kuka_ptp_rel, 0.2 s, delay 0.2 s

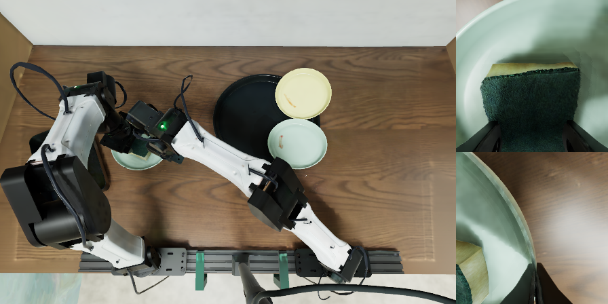R joints 56 142 133 -63 -3 80, 302 214 92, 12 26 -96, -38 -88 -28, 3. L joints 12 105 77 -63 3 -55, 323 316 99, -2 -4 -100, 92 -38 0, 42. Camera 63 36 787, 32 0 -95, 1 -100 0

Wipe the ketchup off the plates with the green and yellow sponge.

R: PTP_REL {A1 0.09, A2 0.47, A3 0.93, A4 -0.74, A5 0.31, A6 0.34}
R: GRIP(0.0)
L: PTP_REL {A1 0.01, A2 0.05, A3 0.07, A4 -0.02, A5 0.00, A6 0.01}
L: GRIP(31.1)
